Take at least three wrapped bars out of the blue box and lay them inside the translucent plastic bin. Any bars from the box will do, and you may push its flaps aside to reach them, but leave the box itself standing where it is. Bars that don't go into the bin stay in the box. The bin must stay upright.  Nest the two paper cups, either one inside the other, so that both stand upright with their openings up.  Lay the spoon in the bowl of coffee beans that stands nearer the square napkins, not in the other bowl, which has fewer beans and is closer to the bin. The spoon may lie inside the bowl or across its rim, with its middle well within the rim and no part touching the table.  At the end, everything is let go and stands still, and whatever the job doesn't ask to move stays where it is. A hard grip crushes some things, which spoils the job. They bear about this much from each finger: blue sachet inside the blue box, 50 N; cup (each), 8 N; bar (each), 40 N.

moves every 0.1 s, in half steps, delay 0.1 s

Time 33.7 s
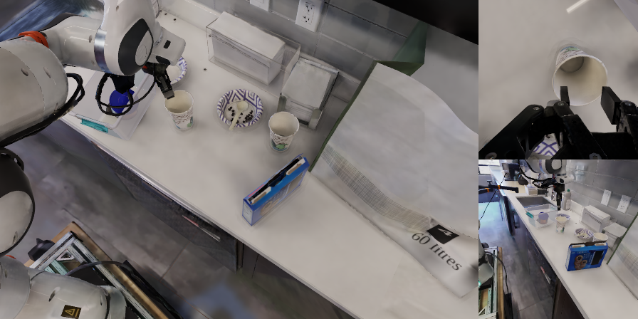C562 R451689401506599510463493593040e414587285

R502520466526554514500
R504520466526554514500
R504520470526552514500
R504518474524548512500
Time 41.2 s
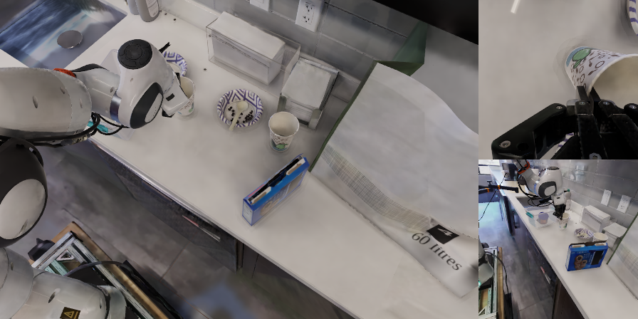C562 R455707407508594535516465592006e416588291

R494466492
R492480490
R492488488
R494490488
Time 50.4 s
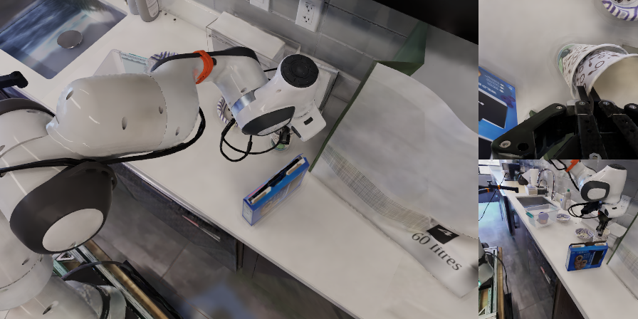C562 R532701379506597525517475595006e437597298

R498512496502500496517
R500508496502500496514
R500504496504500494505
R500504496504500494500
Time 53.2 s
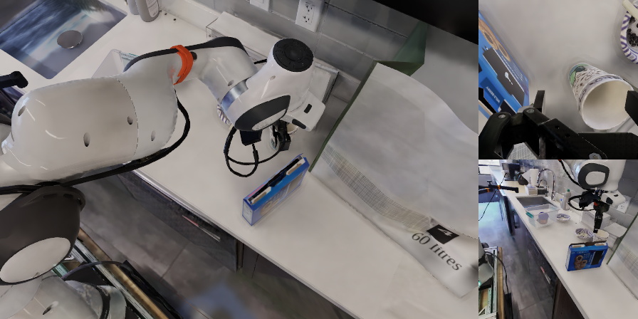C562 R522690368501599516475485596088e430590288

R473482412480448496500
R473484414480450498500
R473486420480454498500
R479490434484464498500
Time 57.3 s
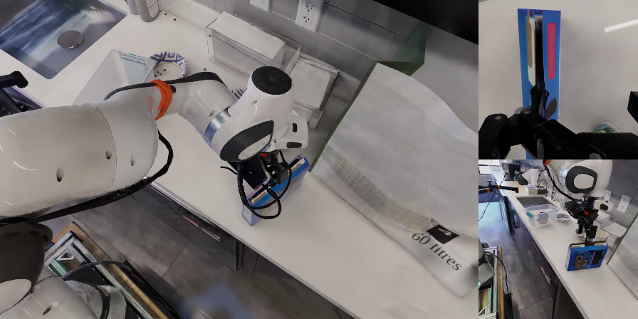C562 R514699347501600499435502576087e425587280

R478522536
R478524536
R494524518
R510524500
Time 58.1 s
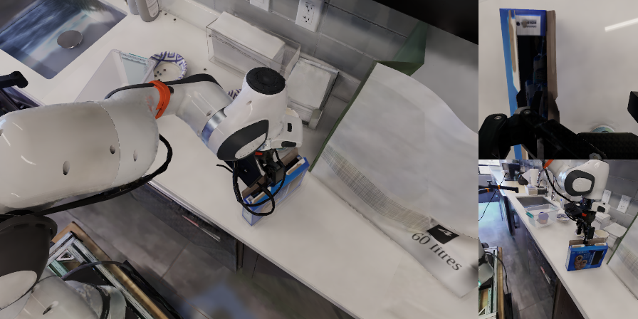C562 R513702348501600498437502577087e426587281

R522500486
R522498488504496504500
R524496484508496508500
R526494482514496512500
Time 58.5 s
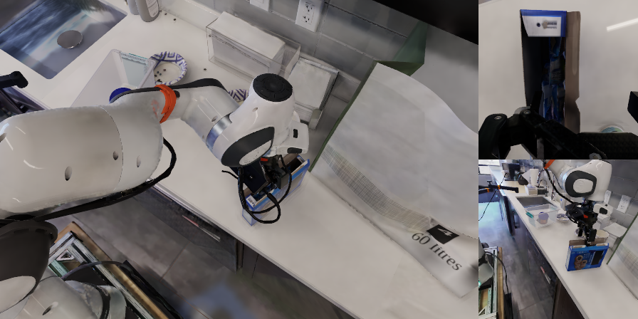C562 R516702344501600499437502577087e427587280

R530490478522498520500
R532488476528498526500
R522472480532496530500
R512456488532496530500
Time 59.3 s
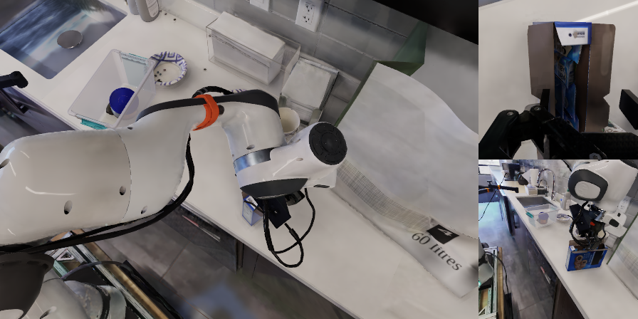C562 R518696336482596523441470575069e429587277

R492482500520494516460
R492484502518494516460
R492484502520494516462
R494484498522494516471
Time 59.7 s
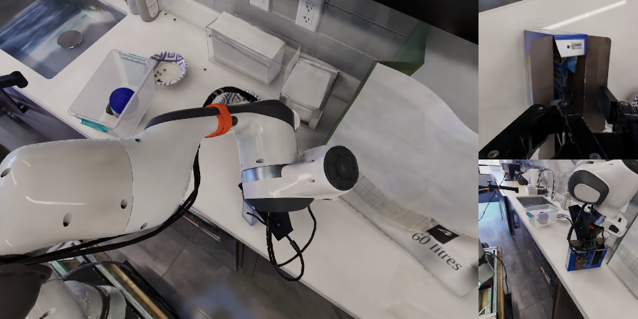C562 R516695334475592530443461572029e429587275

R496484496522496516481
R500486498518496514492
R502488504514496510500
R504492510510496506500
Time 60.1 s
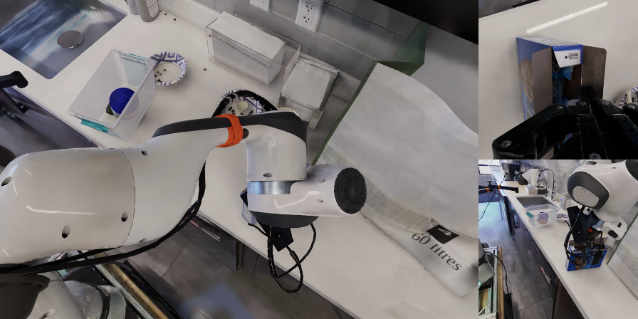C562 R515694332470588537445452569005e430587274

R506492516508494504500
R506494516508494504500
R506494516508494504500
R508496512506496504500
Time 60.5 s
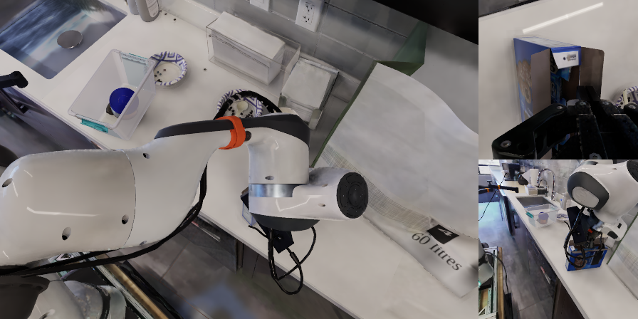C562 R514693332468586539445450567005e430588275

R510498506
R508500504
R504500502
hold
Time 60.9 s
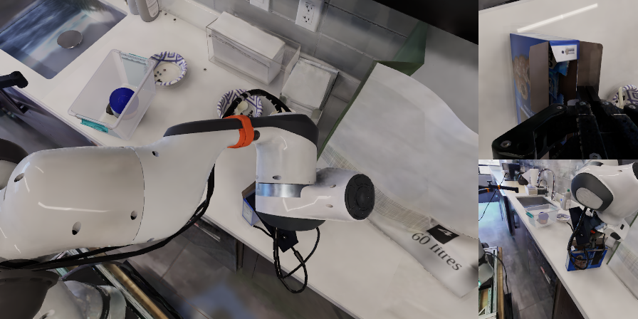C562 R516693333466585540445448565005e432588276

hold
R496498500
R496498498
R496498498
R496498498
R496498498
R496498498
R496498498
R496498498
R496498498
R496498498
R496498498
R496498498
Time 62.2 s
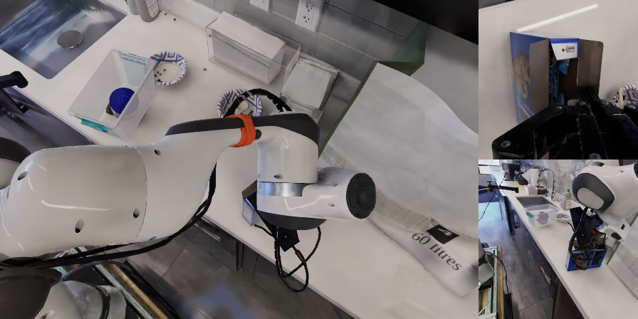C562 R516693333466585540445448565005e432588276

R496500498
hold
hold
hold
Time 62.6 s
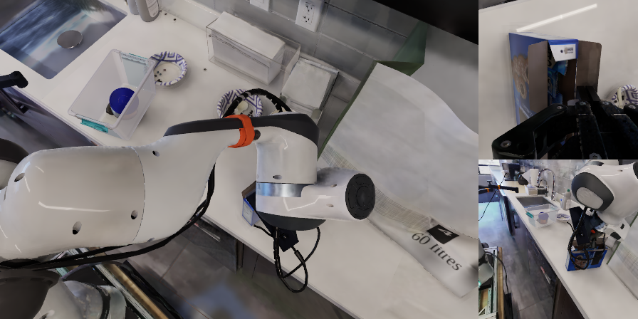C562 R515693333466585540445448565005e432588276

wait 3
R518504514
R530506524
R540508534
R540510532
R542514533
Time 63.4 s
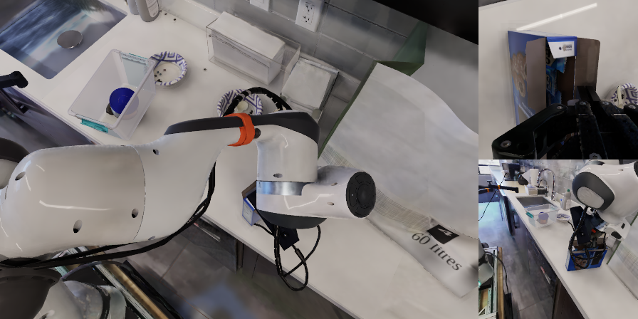C562 R516692334467585540445448565005e432588276

R542516531
R542514531498498500500
R540512530
R536512530
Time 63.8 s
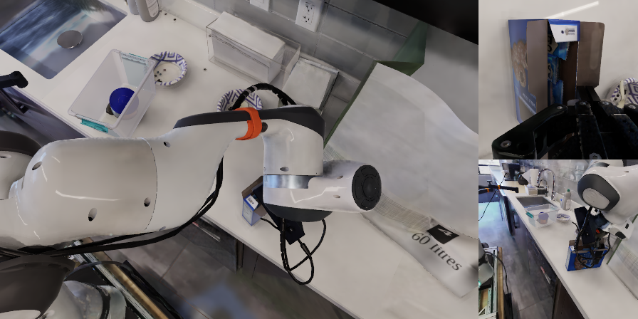C562 R520693337467586539444449566005e435590279

R534510528
R532510528
R528510526
R524508522
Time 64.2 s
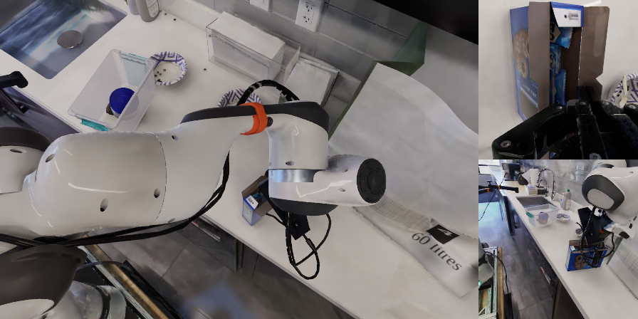C562 R523694339468586539444450566005e437591281

R520508518
R516508514
R514506514
R514506514
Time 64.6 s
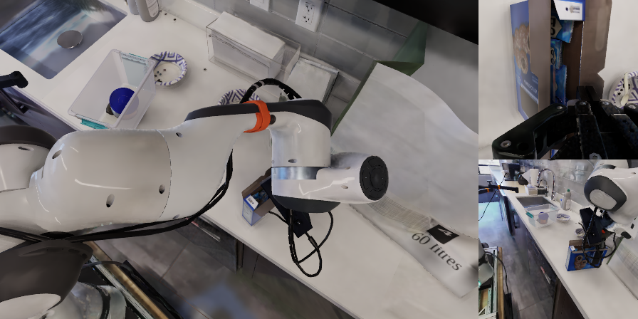C562 R524694340468586539444450566005e439592283

R512506512
R510506508
R506504504
hold
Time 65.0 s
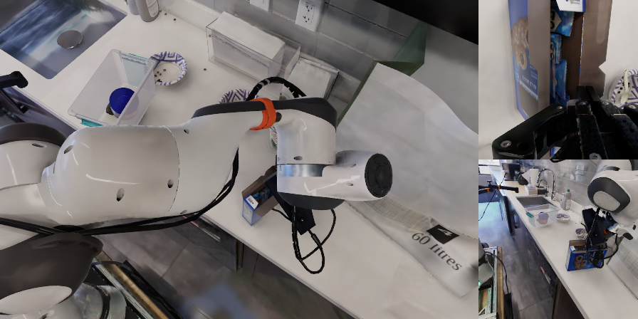C562 R525695342467586539444449566005e440593284

hold
R498496498
R496496498
R496498498
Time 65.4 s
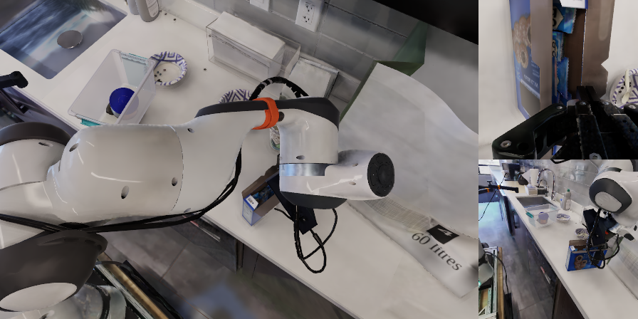C562 R526695342466586539445449566005e441593285

R496498498
R496498498
R496498498
R496498498
R496498498
R496498498
R496498498
R494498498
R494500498
R494500498
R496502498
hold
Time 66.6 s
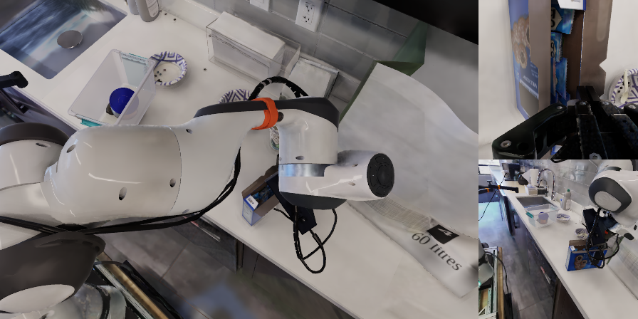C562 R525695342466586539445449565005e441593284

hold
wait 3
R502516500
R502532500
R502542500
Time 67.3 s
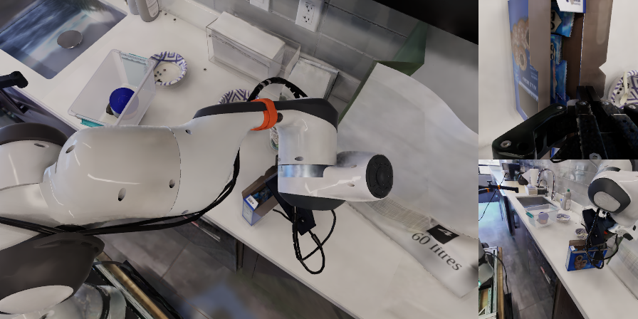C562 R524696341466586539444448565005e440593284

R504546502
R508546504
R510544506
R508536512
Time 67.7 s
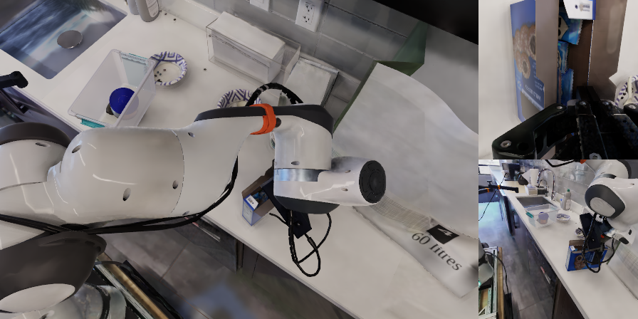C562 R523700341466586539444448565005e441593284

R506528516
R504520518
R508520514
R510520512
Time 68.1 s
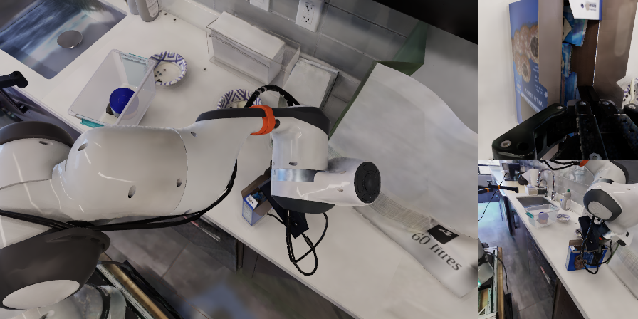C562 R522702342465586539444448565005e441594285

R512522508
R512524508
R514522506496502496500
R514522506494502492500
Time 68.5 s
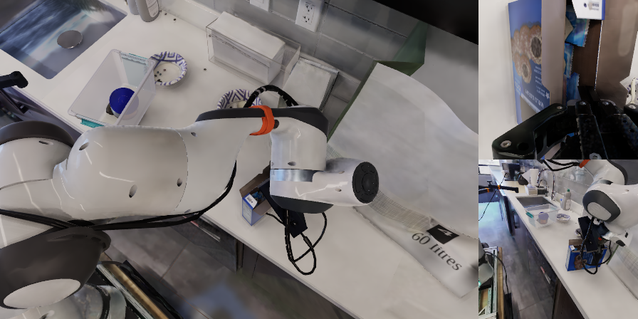C562 R522703342466586539444448565005e441594285

R514520506490502490500
R510518504486502490500
R508514502484500488500
R506510500482502488500
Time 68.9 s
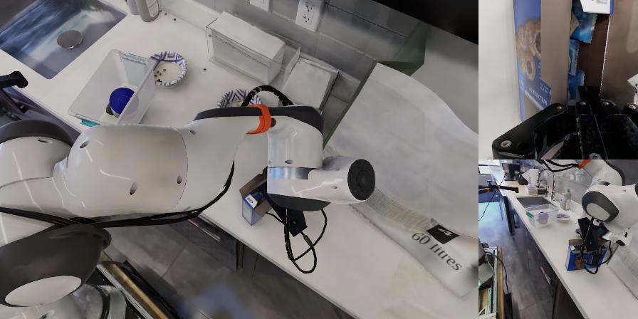C562 R523705343469588537442452566005e441594286

R506506500482502488500
R504502498484504488500
R504500498484504488500
R502502496484504488500
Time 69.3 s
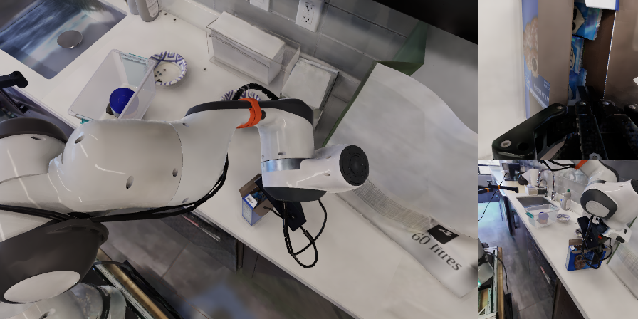C562 R524706343473591531440459568005e439593286

R502502496484504488500
R502502496484504488500
R502500496482504486500
R502500496482504486500
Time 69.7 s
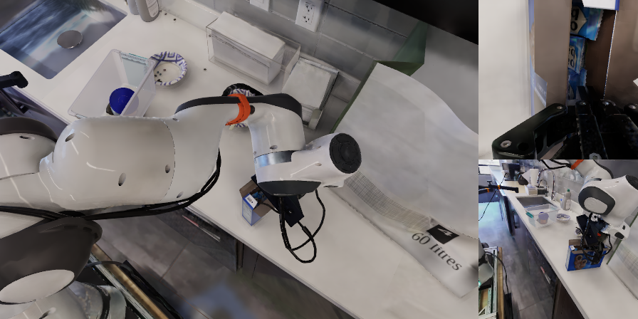C562 R524706343478594526438466570005e438592286

R502500498484504486500
R502500498484504488500
R504500496484504488500
R504500496484506488500
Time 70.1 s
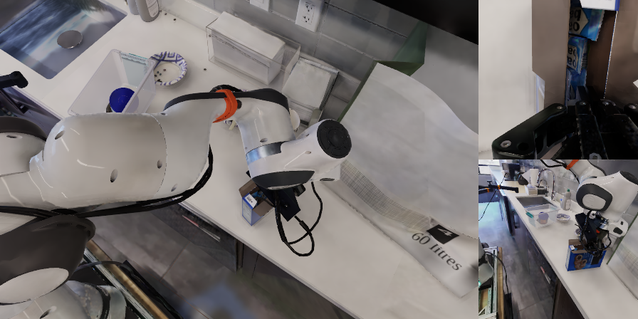C562 R524706343483597519436474572005e436592286

R504500496484506486500
R504500496486504486500
R504500498486504486500
R504500498486504486500
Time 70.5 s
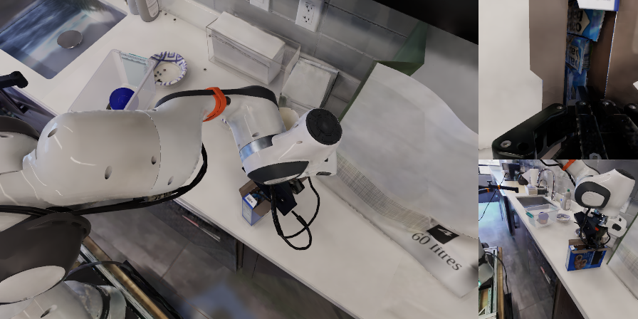C562 R524706342487598513435482574005e434591286

R504500496488504490494
R504500498492504492494
R506500498494504494495
R506500496496504494500
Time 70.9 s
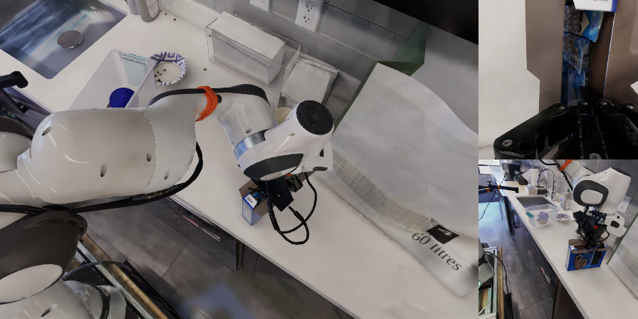C562 R524706342491599509434487574002e433591286

R506498496496504496500
R504498498498504496500
hold
hold
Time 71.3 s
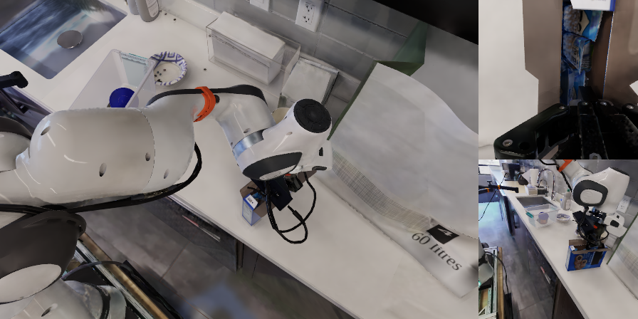C562 R524706342493599508435489575002e433590285

hold
hold
hold
hold
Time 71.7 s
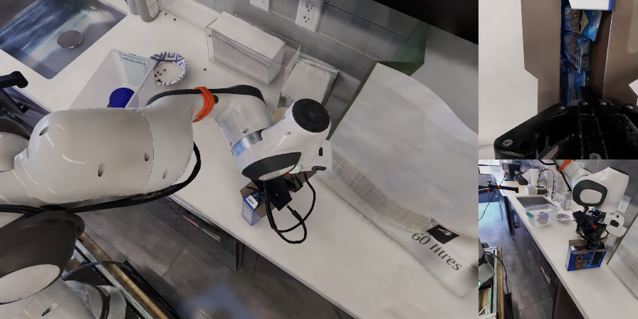C562 R524706342493599508436490576001e432590285

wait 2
R500474500496500498498
R500444502492500494498
R498418502488500492498
R496400504488500492498
R496380502490500494498
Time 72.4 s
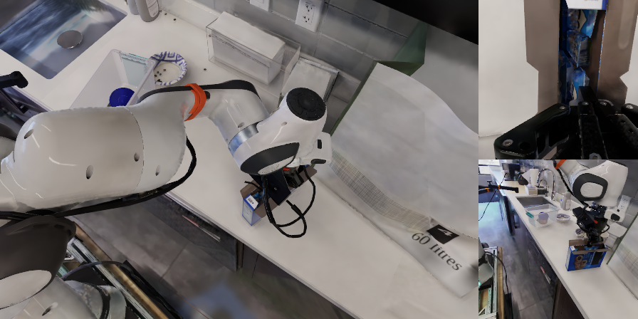C562 R524698342498600504435496576001e430589282

R498370500490500496498
R496354496496502498498
R494342494500502496498
R490354494502496498498
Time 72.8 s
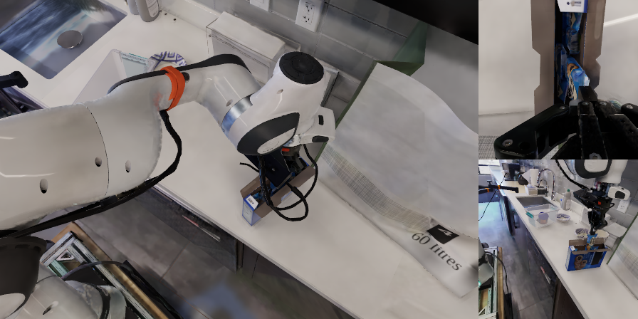C562 R524679342502600502435500576001e425586276

R482370496502490498498
R468406508498480502498
R456434521496472506498
R440456535492462508498
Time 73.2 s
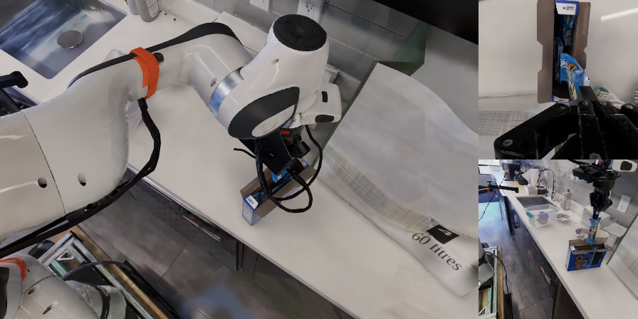C562 R521663342504600505432499574001e420585270

R431466543492454510498
R446476535492462508498
R442478537494460510498
R436480537494458510498
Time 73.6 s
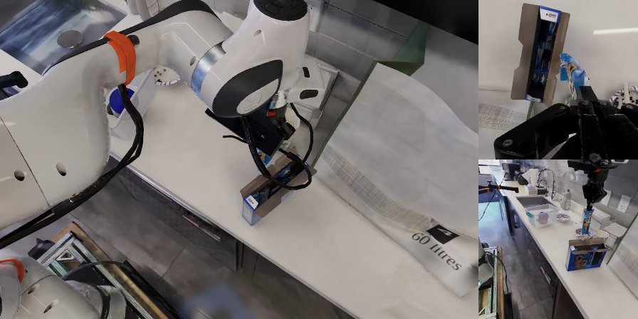C562 R511658348500600503419498559001e418585269

R442482533494462510498
R432482539494458510498
R427484543496454512498
R436486537496460512498
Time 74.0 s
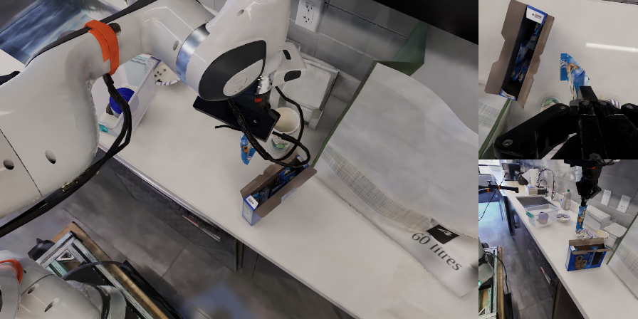C562 R503657352497600501411497546001e418585269

R430488541496458512498
R425490545496456514498
R432492541498462512498
R427494547498458514498
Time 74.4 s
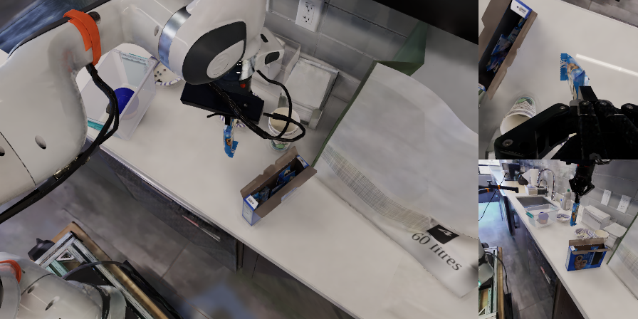C562 R493657357494600497404495528001e417584270

R423496549498456514498
R432496541498460514498
R427498545496458514498
R423500547496456516498
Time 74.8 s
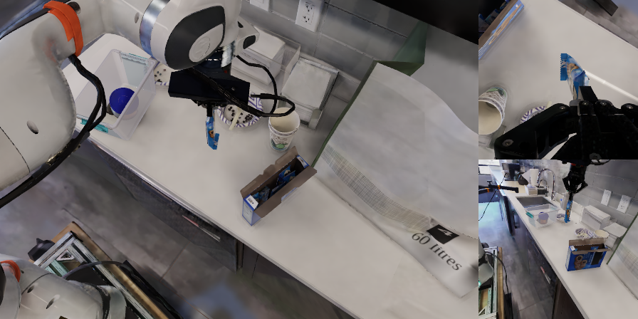C562 R483657363492600495401493510001e416584271

R435500543496462514498
R431504549496458516498
R427506553496456516498
R437506549496460516498
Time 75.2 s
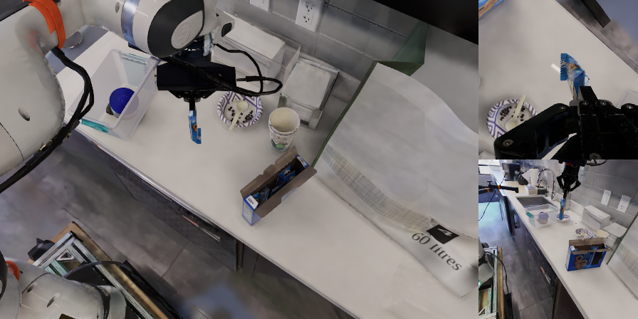C562 R472657367490599492401489491001e415584272

R433508553494458514498
R429508557494456516498
R437506551494462514498
R431506555494460516498
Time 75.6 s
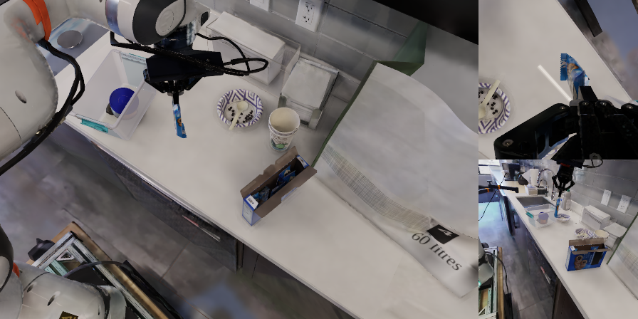C562 R462659372489599488405486472001e415585275

R427506557494456516498
R437504551494460516498
R433506555494458516498
R427508557494456516498
